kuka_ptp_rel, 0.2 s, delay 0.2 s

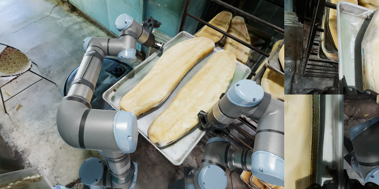R joints -23 -40 -110 -119 89 106, 173 -216 367, 2 2 -100, -63 -77 -3, 12. L joints -90 -99 -88 -59 54 25, 633 -20 369, 31 -59 -75, -60 -73 32, 8. Camera -97 45 1063, 52 2 -85, 6 -100 1

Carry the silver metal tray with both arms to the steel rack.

R: PTP_REL {A1 -3.59, A2 -0.78, A3 -0.01, A4 1.07, A5 0.04, A6 -3.60}
R: GRIP(0.0)
L: PTP_REL {A1 -0.55, A2 -1.16, A3 1.29, A4 0.23, A5 0.23, A6 -0.61}
L: GRIP(0.2)
